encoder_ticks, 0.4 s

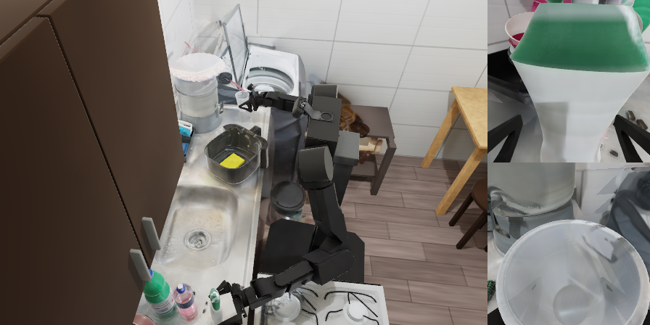R joints 9 45 -8 -103 -44 -8 29, 542 -458 242, 91 -8 -40, -9 -100 0, 62. L joints -24 -28 53 92 37 -11 -16, 357 671 251, 83 54 -15, 55 -84 -1, 99. Torso joints 12. Base. Camera 155 1113 1470, 16 -67 -73, -97 -24 0
2149,2554,1956,880,1544,1955,2381,62,1778,1732,2647,3093,2464,1927,1868,99,12,0,0,2048

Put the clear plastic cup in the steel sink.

2099,2548,1967,779,1584,1855,2494,21,1701,1793,2699,3198,2488,1926,1839,100,12,0,0,2048
